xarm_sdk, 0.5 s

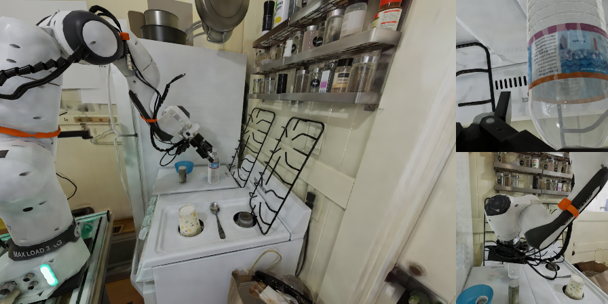R 593 231 157, 62 -39 -69, 55 84 2, 87. Camera 259 -533 483, 45 83 -32, 89 -46 6
arm.set_servo_cartesian([593.3, 231.3, 157.2, 178.6, 46.7, 145.8])
arm.set_gripper_position(850)

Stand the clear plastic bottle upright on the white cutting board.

arm.set_servo_cartesian([575.7, 243.0, 181.4, 178.5, 46.9, 145.5])
